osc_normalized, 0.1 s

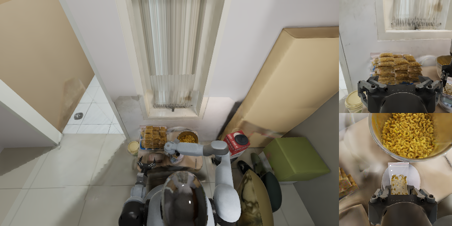R 488 -26 51, 25 -18 -95, -56 -83 1, 40. L 417 209 184, 95 -13 -29, -14 -99 -2, 102. Camera -66 34 1312, 64 -1 -77, -3 -100 -2

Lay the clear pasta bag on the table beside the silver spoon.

[0.001, -0.002, 0.032, 0.000, 0.000, 0.000, 0.41, 0.000, 0.000, 0.000, 0.000, 0.000, 0.000, -1.00]
